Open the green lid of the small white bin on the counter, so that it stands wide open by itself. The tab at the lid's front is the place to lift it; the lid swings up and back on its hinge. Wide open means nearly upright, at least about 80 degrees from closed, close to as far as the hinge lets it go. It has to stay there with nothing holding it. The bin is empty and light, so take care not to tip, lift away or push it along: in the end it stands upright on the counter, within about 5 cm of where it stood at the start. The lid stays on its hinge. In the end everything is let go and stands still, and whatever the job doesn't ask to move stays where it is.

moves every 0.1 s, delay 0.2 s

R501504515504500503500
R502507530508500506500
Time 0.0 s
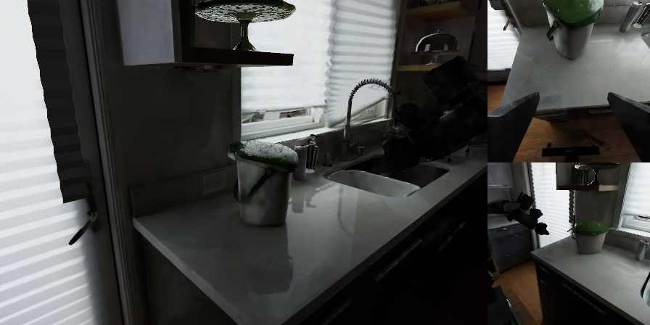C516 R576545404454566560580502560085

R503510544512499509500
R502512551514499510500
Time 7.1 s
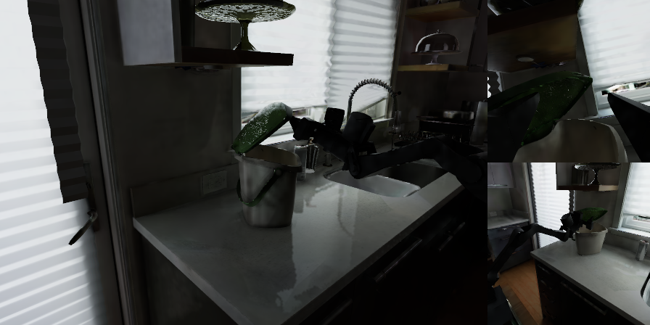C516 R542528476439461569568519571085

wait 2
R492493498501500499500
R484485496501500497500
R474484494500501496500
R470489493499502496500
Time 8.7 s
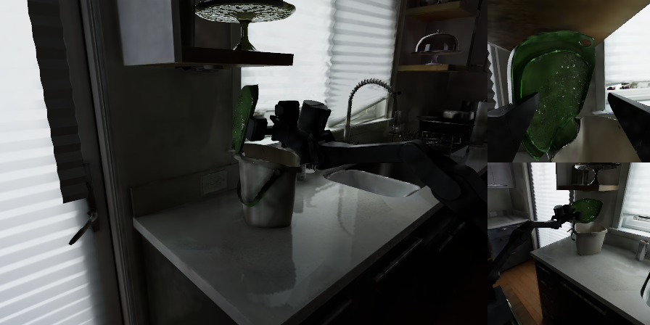C516 R512527466444475579580505559085

hold
hold
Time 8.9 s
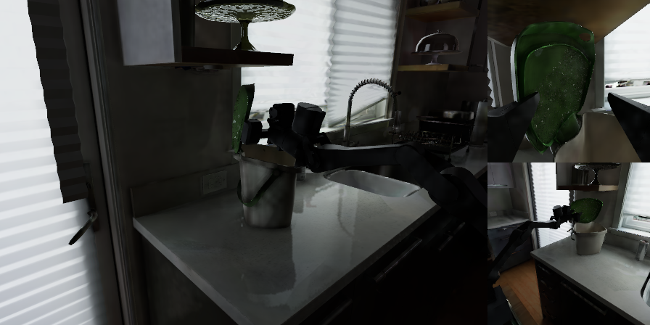C516 R510529465446476580582505557085

hold
R500502501
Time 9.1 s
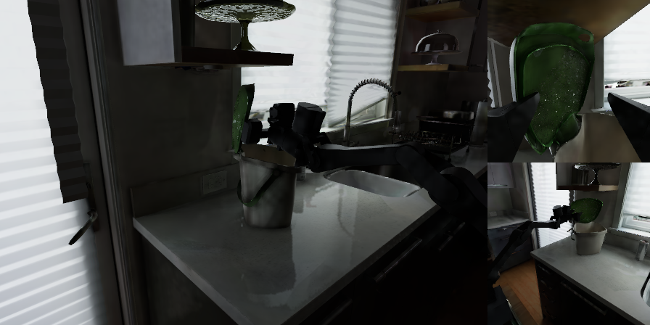C516 R510528465446476580582505557085

R499502500
hold
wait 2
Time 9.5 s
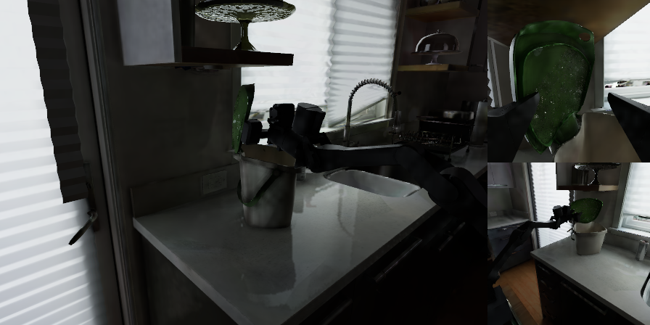C516 R510529465446476580582504557085

R511500494498499497500
R520500488496498495500
R527497480495498494500
R529494474495498493500
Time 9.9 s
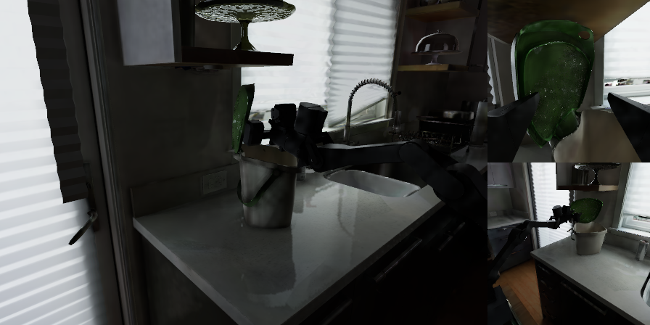C516 R513529464444479580582503558085

R527494471495498493500
R526495471495499494500
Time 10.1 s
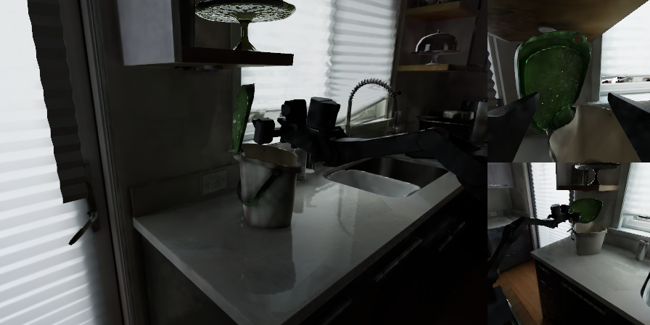C516 R519528460443484580581502558085

R523495473496499496500
R520494475497499497500
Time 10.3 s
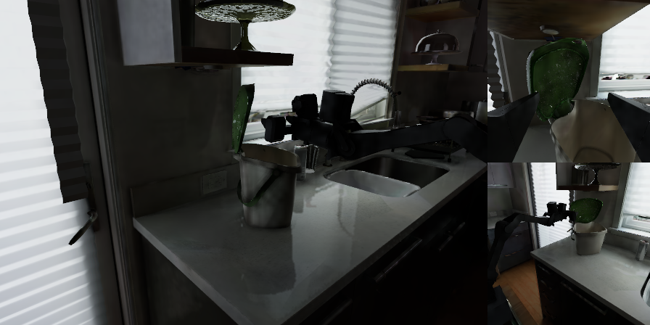C516 R524526453441490580580500560085

R510496486
R503498495
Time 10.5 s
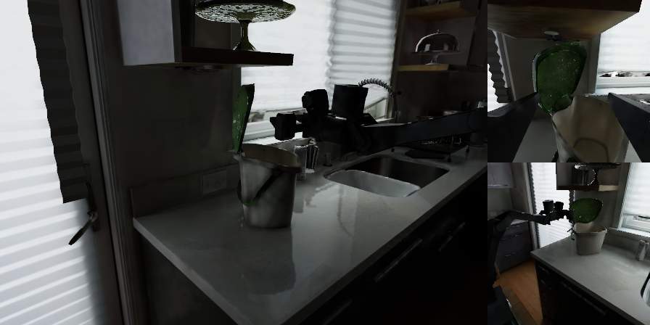C516 R529524448440493580580500560085

hold
hold
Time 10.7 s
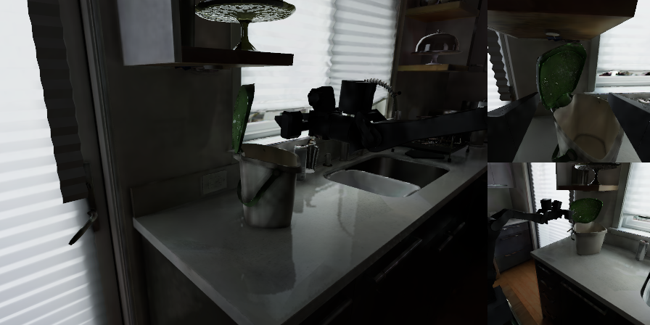C516 R530523446440494580580500560085

hold
hold
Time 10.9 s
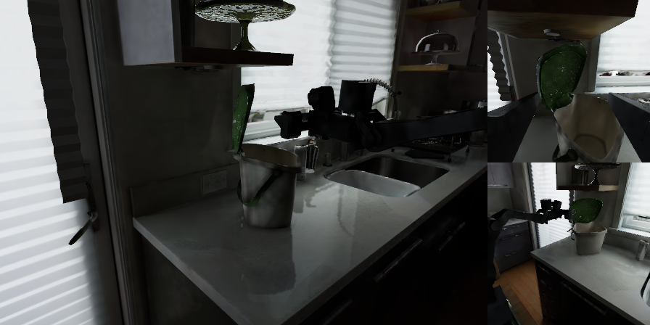C516 R530523446440494580580500560085

hold
hold
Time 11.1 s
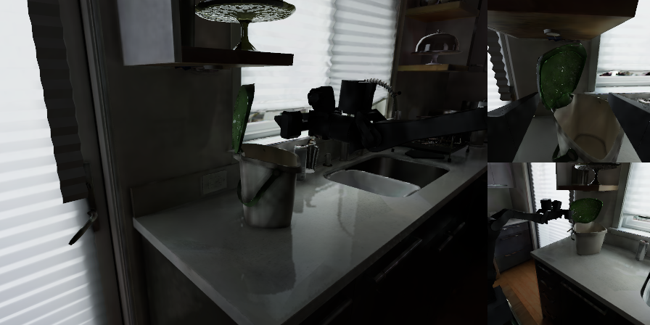C516 R530524446440495580580500560085

hold
hold
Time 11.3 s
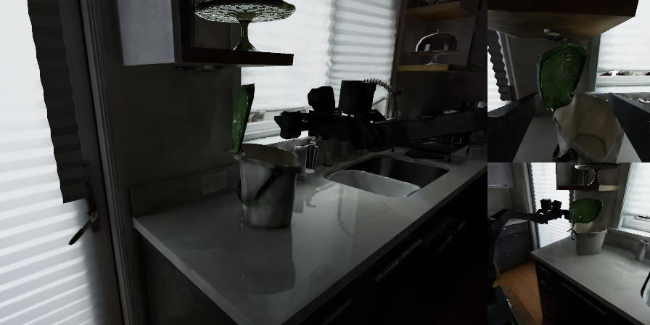C516 R530524446440495580580500560085

hold
hold
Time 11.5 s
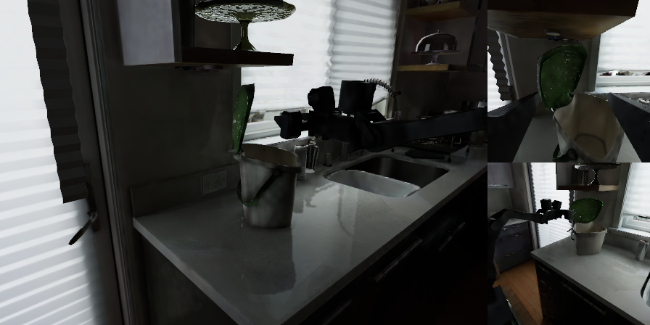C516 R530524446440495580580500560085

hold
hold
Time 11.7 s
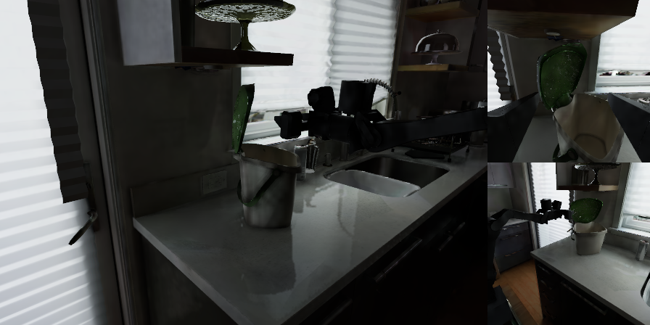C516 R530524446440495580580500560085

hold
hold
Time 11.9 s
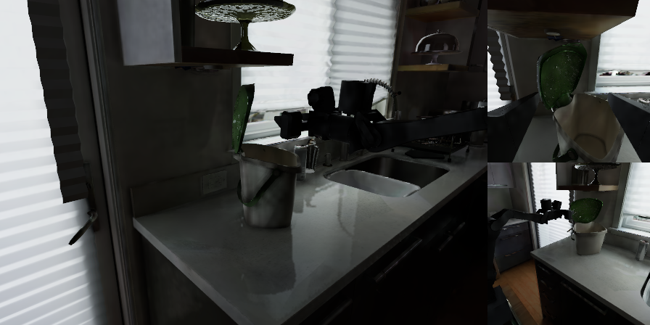C516 R530524446440495580580500560085

done
